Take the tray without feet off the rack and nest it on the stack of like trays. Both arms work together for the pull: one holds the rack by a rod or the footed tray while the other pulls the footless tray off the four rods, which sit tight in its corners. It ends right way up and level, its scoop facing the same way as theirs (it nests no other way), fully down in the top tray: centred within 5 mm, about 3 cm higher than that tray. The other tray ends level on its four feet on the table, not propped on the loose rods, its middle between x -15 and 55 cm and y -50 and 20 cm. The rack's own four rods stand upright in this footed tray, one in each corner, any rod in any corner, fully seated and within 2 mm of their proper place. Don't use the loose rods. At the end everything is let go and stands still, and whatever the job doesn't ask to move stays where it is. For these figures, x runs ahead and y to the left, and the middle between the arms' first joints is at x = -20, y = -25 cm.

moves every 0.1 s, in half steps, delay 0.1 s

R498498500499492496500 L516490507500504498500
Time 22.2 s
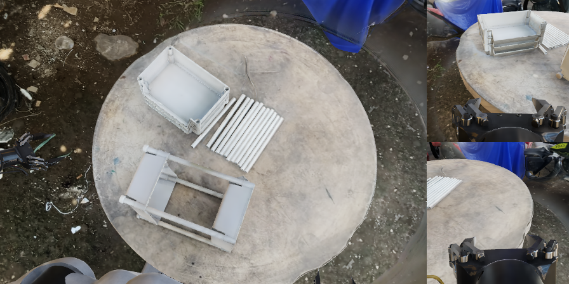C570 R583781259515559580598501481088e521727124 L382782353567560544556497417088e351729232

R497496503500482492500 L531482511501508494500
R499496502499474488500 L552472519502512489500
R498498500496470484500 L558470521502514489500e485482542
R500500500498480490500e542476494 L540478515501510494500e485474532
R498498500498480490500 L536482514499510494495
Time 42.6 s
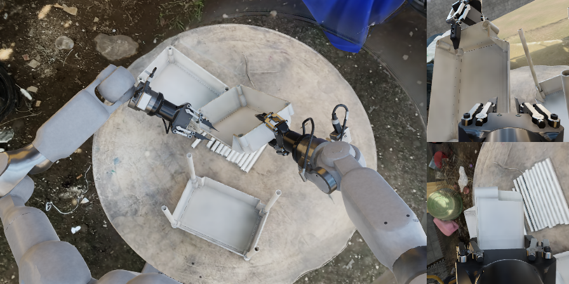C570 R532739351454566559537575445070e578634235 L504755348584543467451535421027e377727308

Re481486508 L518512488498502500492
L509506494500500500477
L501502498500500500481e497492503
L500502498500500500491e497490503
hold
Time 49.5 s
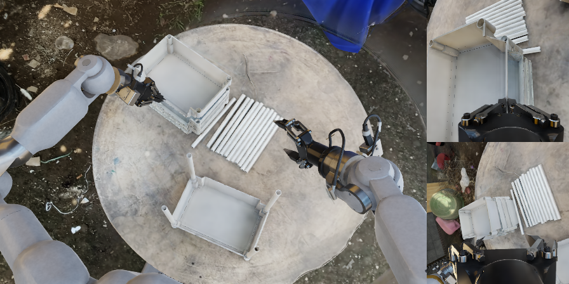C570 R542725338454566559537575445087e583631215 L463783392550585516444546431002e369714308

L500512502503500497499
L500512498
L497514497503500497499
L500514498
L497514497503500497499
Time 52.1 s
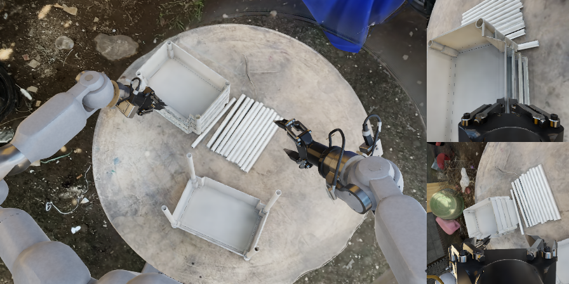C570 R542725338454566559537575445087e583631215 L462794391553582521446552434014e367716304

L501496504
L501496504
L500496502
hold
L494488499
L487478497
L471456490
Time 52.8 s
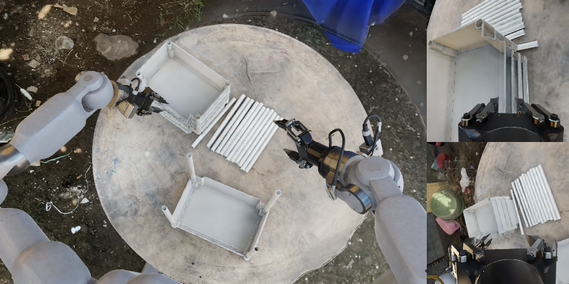C570 R542725338454566559537575445087e583631215 L462792391554582521446552434025e366715304

L461440482
L455430484
L457430481
L475458487
L493486496
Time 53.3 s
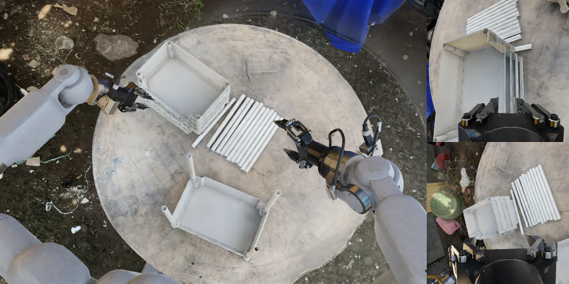C570 R542725338454566559537575445087e583631215 L452778388553582521447552434025e359707298

L504502493
L503502495
hold
hold
hold
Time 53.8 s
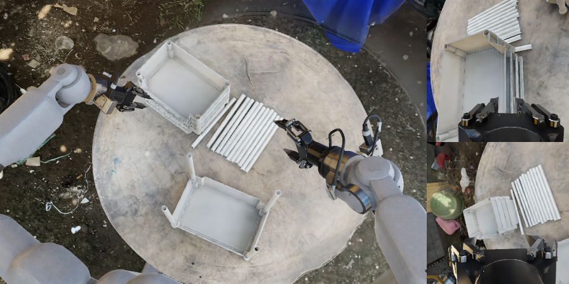C570 R542725338454566559537575445087e583631215 L452777387554582521446552434025e358706298

hold
hold
hold
hold
hold
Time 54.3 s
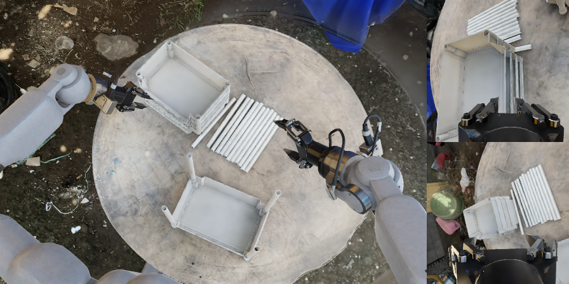C570 R542725338454566559537575445087e583631215 L452777387554582521446552434025e358706298

hold
hold
hold
hold
hold
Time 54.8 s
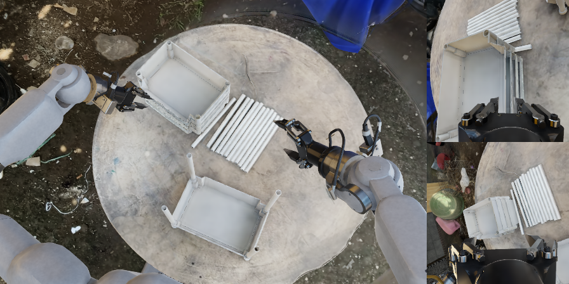C570 R542725338454566559537575445087e583631215 L452777387554582521446552434025e358706298

done
